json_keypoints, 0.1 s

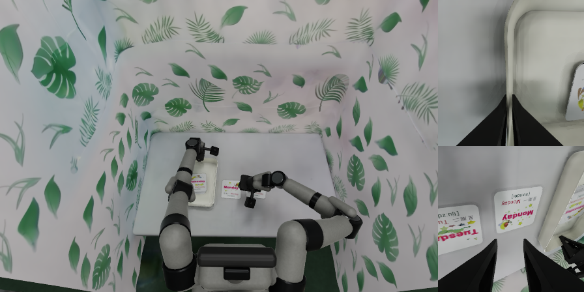R 409 -60 83, 25 39 -89, 1 92 40, 33. L 590 165 29, -5 0 -100, -100 7 5, 5. Camera -107 26 1242, 54 2 -84, 1 -100 -2
{"right": {"points": [379.2, -106.9, 189.7, 409.0, -84.7, 72.6, 409.8, -36.2, 94.0]}, "left": {"points": [595.5, 165.7, 148.9, 577.1, 166.0, 29.7, 602.3, 164.2, 28.5]}}

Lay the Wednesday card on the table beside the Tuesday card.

{"right": {"points": [390.1, -71.4, 196.9, 418.8, -51.0, 79.6, 419.9, -5.5, 98.1]}, "left": {"points": [595.5, 165.6, 148.9, 579.7, 165.7, 29.5, 599.6, 164.2, 28.6]}}
